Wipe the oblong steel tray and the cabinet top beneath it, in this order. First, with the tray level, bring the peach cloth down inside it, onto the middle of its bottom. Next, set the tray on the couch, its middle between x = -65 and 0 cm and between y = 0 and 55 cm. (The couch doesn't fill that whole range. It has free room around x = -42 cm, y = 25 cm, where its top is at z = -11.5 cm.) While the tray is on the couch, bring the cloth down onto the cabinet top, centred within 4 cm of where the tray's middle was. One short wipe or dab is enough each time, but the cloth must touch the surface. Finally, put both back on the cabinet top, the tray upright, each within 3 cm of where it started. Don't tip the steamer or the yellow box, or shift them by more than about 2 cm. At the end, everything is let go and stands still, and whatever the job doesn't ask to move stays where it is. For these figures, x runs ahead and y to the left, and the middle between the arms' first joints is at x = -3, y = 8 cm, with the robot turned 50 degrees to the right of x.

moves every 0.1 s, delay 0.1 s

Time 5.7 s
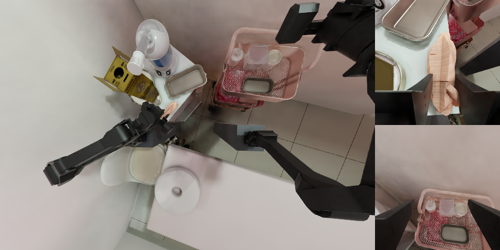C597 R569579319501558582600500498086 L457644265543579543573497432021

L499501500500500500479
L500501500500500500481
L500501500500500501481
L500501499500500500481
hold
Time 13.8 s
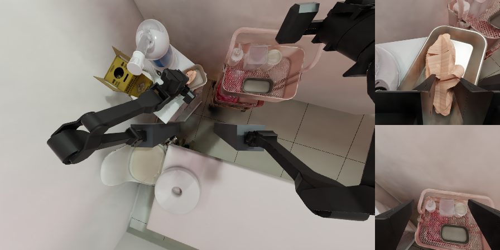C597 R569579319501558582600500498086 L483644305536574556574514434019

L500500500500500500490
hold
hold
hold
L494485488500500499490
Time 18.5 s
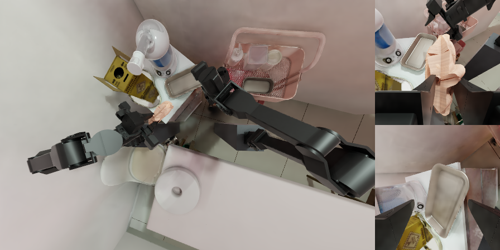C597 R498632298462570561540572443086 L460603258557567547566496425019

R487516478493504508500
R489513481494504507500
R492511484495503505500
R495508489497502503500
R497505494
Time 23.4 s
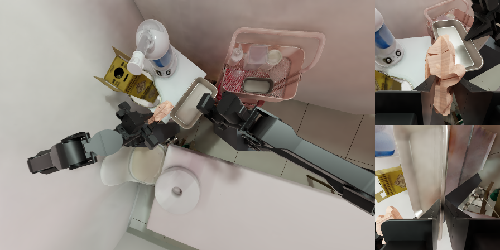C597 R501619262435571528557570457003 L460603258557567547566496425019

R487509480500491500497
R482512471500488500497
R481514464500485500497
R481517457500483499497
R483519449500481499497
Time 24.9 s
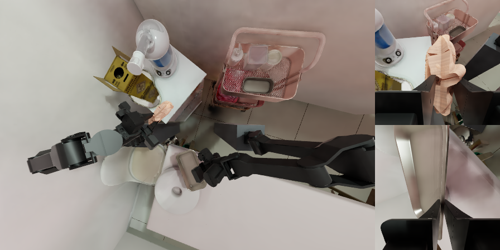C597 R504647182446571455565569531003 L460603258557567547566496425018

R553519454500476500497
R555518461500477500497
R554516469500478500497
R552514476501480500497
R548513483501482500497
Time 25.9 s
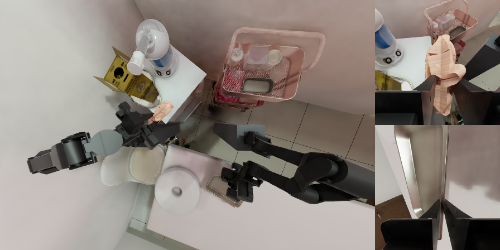C597 R547660159483570431534570563003 L460603258557567547566496425018

R504501500
hold
hold
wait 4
R500506499
R499512499
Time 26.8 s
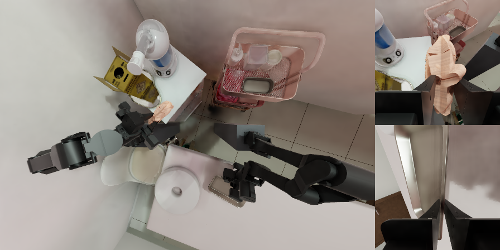C597 R548661158483571431533570564003 L460603258557567547566496425018

R499515498
R500515499
R500515499
R500515499
R499515498
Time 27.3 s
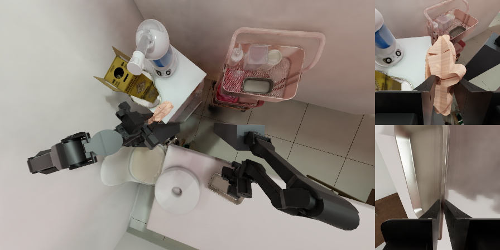C597 R547668158483571431533570564003 L460603258557567547566496425018

R500515497
R500514497
R500512498
R500510499
R500508498
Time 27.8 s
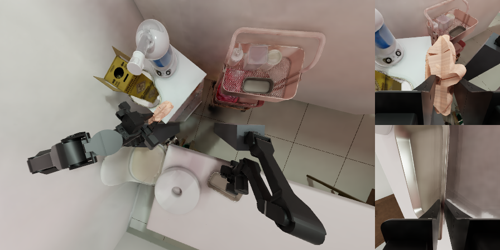C597 R547674157483571431533570564003 L460603258557567547566496425018

R500505499
hold
R500500502501500499514
R501499503501500499514
R502494508501500500517
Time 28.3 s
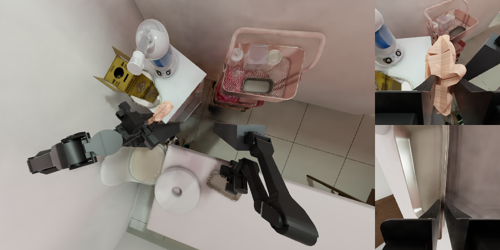C597 R547675157483571431533570564020 L460603258557567547566496425018

R503489512
R503483516500500500520
R503479516500500499518
R502487510500500499507
R502497504
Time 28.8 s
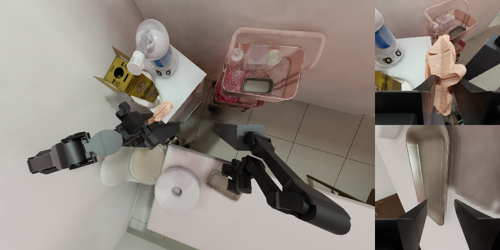C597 R548668162483571431534570563039 L460603258557567547566496425018

hold
hold
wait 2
L503500501
L509502506501500501490
L517506513501500502490
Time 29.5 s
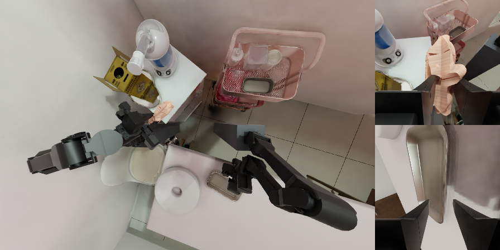C597 R548667162483571431534570563037 L461603258557567547566496425018

L524510521501500504490
L529515529502499505490
L530521535502499506490
L528527542502499506490
L524532546501500506490
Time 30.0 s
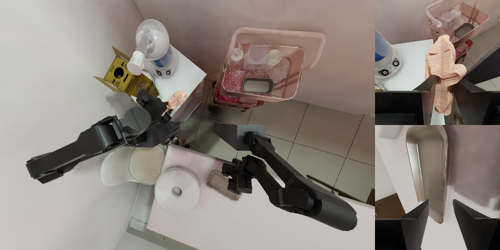C597 R548667162483571431534570563037 L474611272550571550567504426018

L519537548501500506490
L512540548501500505490
L506540546501500505490
L501539540501500504490
L498533532501500503490
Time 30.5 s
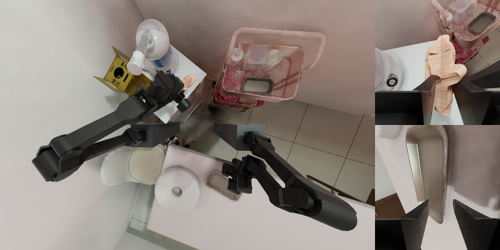C597 R548667162483571431534570563037 L481632297543575551566512426018

L496526524500500503490
L497515514
L499507505
hold
hold
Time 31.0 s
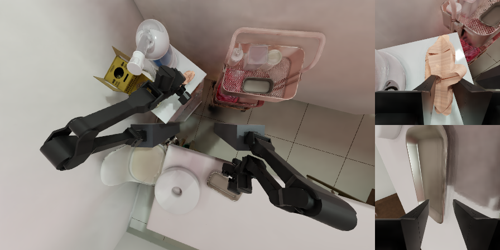C597 R548667162483571431534570563037 L480639303541576551566514426018

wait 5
L500502500
L500504500
L500505500
L500505500
L500503501
L500504500
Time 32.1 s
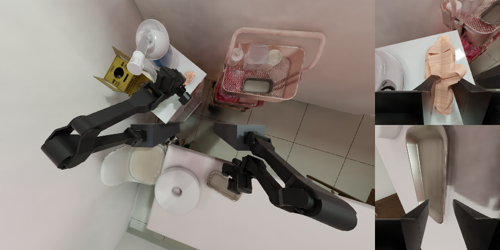C597 R548667162483571431534570563037 L480641303541576551566514426018

L500504499
L500504499
L500505500
L500504501
L500505499
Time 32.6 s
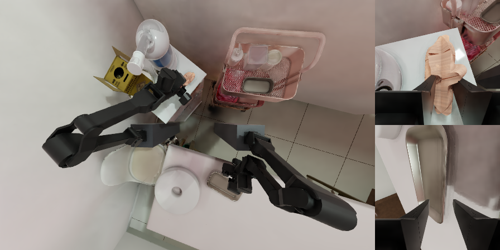C597 R548667162483571431534570563037 L480643303541576551566514426018

L501504499
L500504500
L500504500
L499505500
L500505499
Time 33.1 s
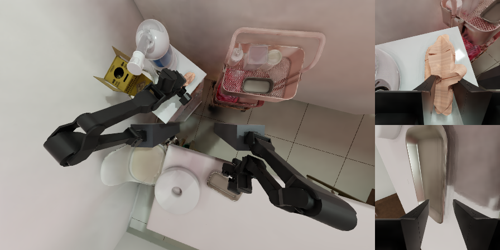C597 R548667162483571431534570563037 L480645304541575551566514426018

L500506499
L499506499
L500500500
L500500500
hold
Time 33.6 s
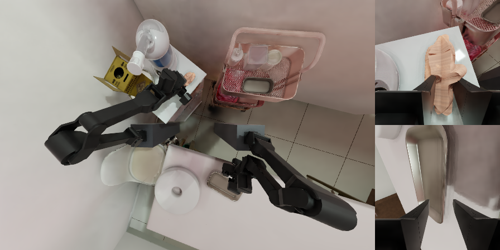C597 R548667162483571431534570563037 L481645304541575551566514426018

hold
L494486488500500499490
L490470475500500498490
L486464465499501496490
L484466462499500495490
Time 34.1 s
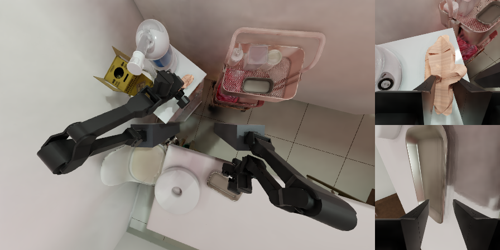C597 R548667162483571431534570563037 L477636296544574551566512426018

L482469460498500495490
L483468459498501495490
L483467460499500495490
L483468459499501494490
L483467459499500494490
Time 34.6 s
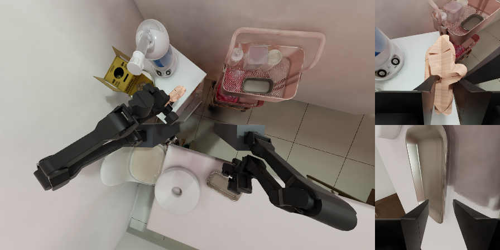C597 R548667162483571431534570563037 L468620275550572548566504425018

L483467460498500495490
L483468461498500495490
L483469462499500495490
L490481477499500497490
L497492493
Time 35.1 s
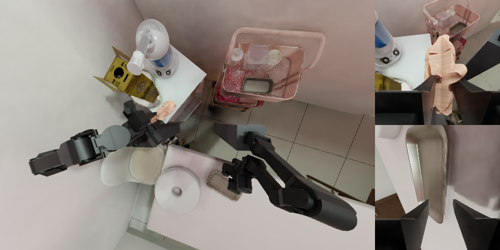C597 R548667162483571431534570563037 L460605258556568547566496425018

hold
hold
hold
hold
R499504498500500500480
R499509495500499500480
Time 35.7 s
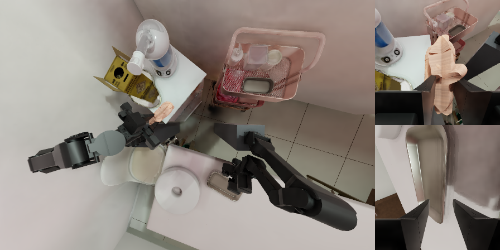C597 R548668162484571432534569564026 L460604257557568546566496425018

R499510492500499501491
R500510493500499501509
R500509492
R498509492
R499508493
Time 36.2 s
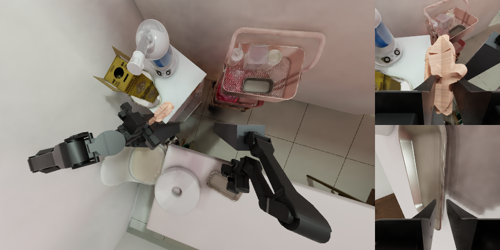C597 R548672159484571431533570564015 L460604257557568546566496425018

R499507493
R499506493
R498505494
R499502496
hold
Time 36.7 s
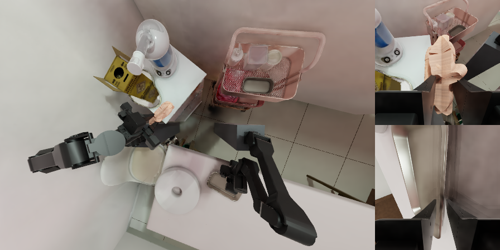C597 R547676156484571431532570564015 L460604257557568546566496425018

R500500500500500500485
R500500499500500500485
hold
hold
hold
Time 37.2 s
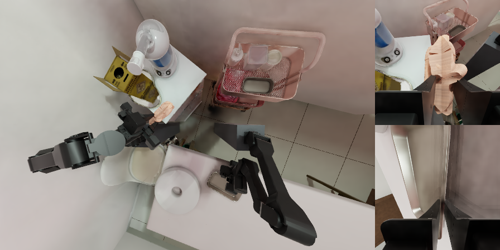C597 R547676156484571431532570564004 L460604257557568546566496425017

hold
R498480501
R497460502
R492450506501503499497
R487447506500505500497
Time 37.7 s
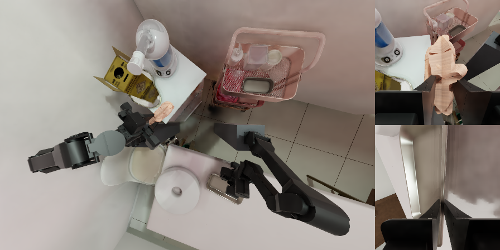C597 R546663157483571432534569564002 L460604257557568546566496425017

R482447507500507500500
R482448507499508500500
R482447507499508500500
R482446506499508500498
R482448507500508501498
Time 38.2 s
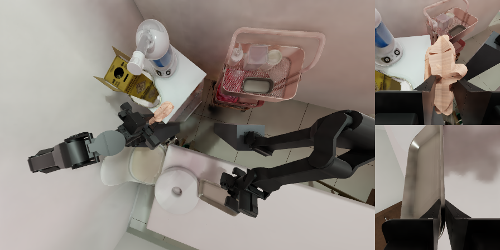C597 R538640160476571434541569559002 L460604257557568546566496425017

R483449507500508501498
R490469504500504500498
R496489501
hold
hold
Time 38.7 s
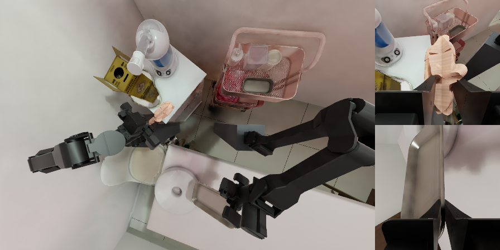C597 R532625162470571437546569556002 L460604257557568546566496425017

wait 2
R503502500
R505505500
R507509501
R509511501
R506506500
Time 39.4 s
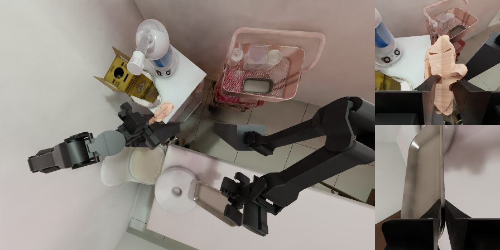C597 R535628162471572437546569556002 L460604257557568546566496425017

R505505500
R507508500
R509511500
R510512501500502500498
R510511501
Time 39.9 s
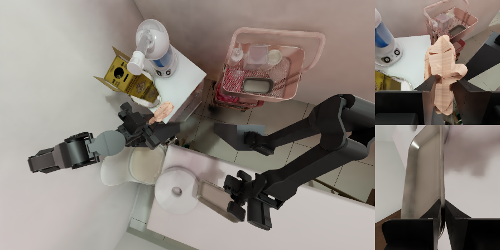C597 R540632162470572437546569556002 L460604257557568546566496425017

R509511501
R508511500
R509511500
R508512501
R507512501
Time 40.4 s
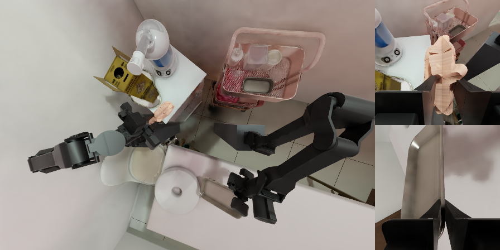C597 R544638162470571437546569556002 L460604257557568546566496425017

R507513500
R507514500
R505514501
R504514501
R503514501
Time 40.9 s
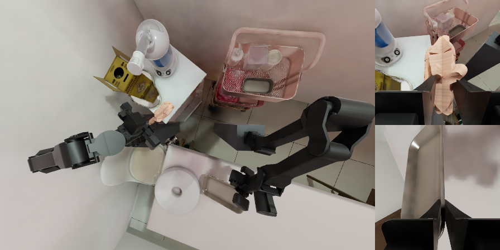C597 R547644162469571437546569556002 L460604257557568546566496425017

R503514500
R502515500
R501514500
R501515500
R501515500
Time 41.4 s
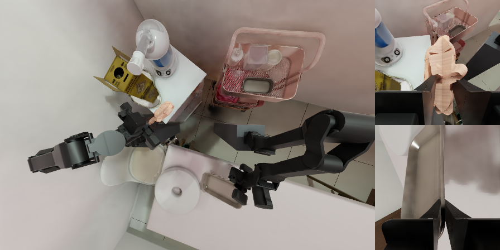C597 R548652163469571437546569556002 L460604257557568546566496425017

R502515500
R501514500
R503514498500499500498
R504513496500497501498
R505512494501495502498
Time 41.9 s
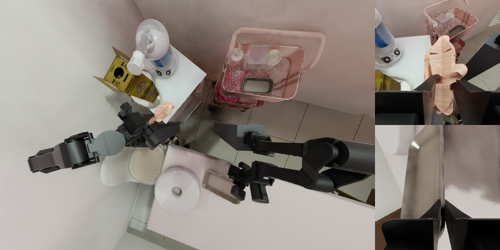C597 R550659162470571436545569556002 L460604257557568546566496425017

R506511493501494502498
R506512493501494502498
R505512492501494502498
R505512493502494502498
R505512493502494501498
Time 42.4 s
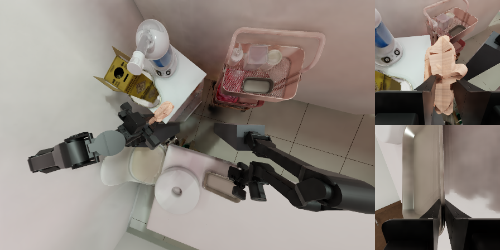C597 R552664159473571435537570562002 L460604257557568546566496425017

R503508496501496501498
R502508495501496501498
R503511495502495501498
R503513494502494501498
R503513494502494501498
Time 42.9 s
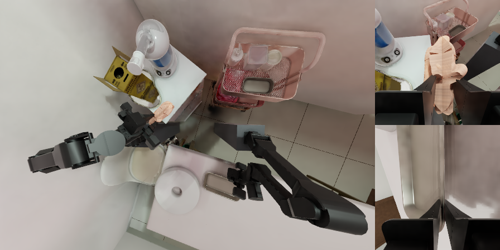C597 R554670156478573435528568567002 L460604257557568546566496425017

R502513496503495500498
R501512496503495500498
R501510498502497500498
R501507498501498500498
R501504499
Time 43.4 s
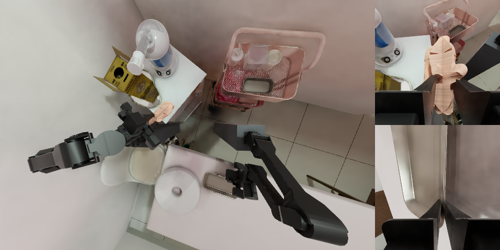C597 R554675154483575436523566571002 L460604257557568546566496425017

hold
R500500501500500500515
R500499503501500500515
R499493508501500499515
R498487512
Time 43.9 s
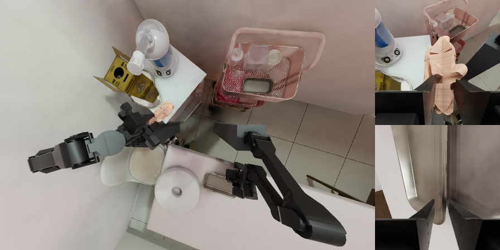C597 R554674155483576437523566572018 L460604257557568546566496425017

R494490512499499499500
R490494509
R489495506499498499507
R490496506499498499507
R493498504
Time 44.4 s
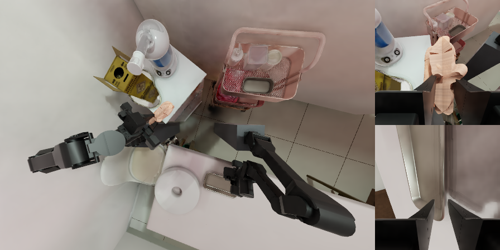C597 R550671159486575435523566571026 L460604257557568546566496425017

R494499504
R493497503499499499500
R492498504
R493498503499499499507
R494498503500499499507
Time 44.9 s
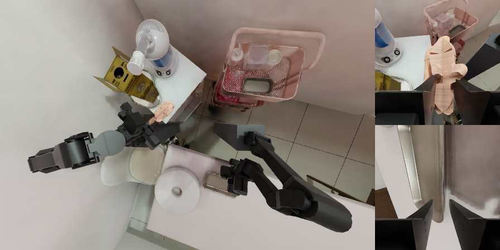C597 R547670161488574434523566571026 L460604257557568546566496425017

R493497503
R495498503
R495498502499499500500
R495499502
R495499503
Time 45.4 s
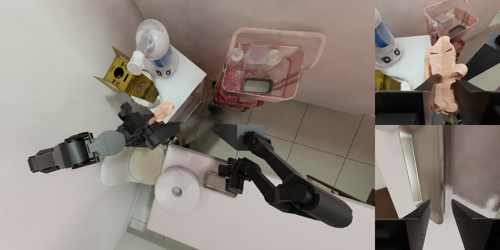C597 R544669163489574434523567571032 L460604257557568546566496425016

R495499502
R496499502
R496498501499499499500
R496498502499499499507
R496498502499500500507
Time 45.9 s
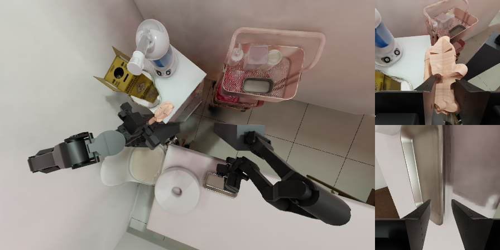C597 R542669164491574433524567571035 L460604257557568546566496425016

R496498501
R496499502500500500500
R496499502
R496499502500499499500
R497499501
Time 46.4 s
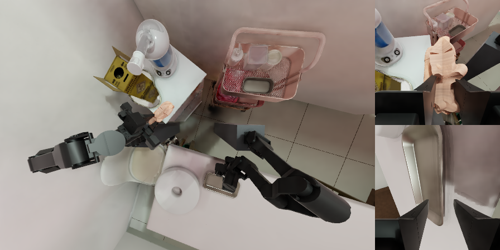C597 R541668165491574433524567571039 L460604257557568546566496425016

hold
hold
hold
R498504496500499501478
R497509493500498502478
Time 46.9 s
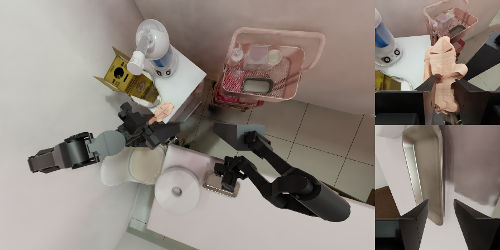C597 R540668165492574433524567571033 L460604257557568546566496425016

R497511491500498502491
R497512492500498502510
R498511492
R498511493
R498508493
